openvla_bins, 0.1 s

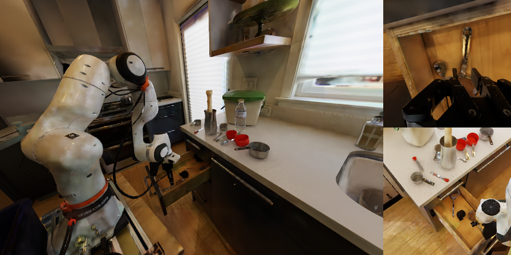R -133 357 782, 13 95 29, -33 -23 91, 30. Camera 379, -9 -91 -40

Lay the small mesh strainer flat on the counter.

128 130 128 128 127 128 86
